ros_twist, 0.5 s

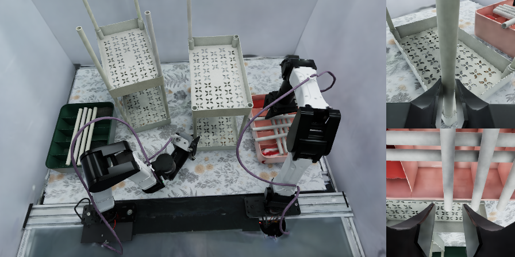R 334 -323 136, 0 1 -100, -100 -5 0, 34. L 251 -33 118, 82 -57 6, -57 -82 0, 15. Camera -173 -25 929, 49 0 -87, -4 -100 -2

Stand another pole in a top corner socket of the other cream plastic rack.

right_twist: {linear: {x: -0.002, y: 0.002, z: -0.063}, angular: {x: 0.00, y: 0.00, z: -0.01}}
right_gripper: {position: 0.034}
left_twist: {linear: {x: 0.000, y: 0.000, z: 0.000}, angular: {x: 0.00, y: 0.00, z: 0.00}}
left_gripper: {position: 0.000}
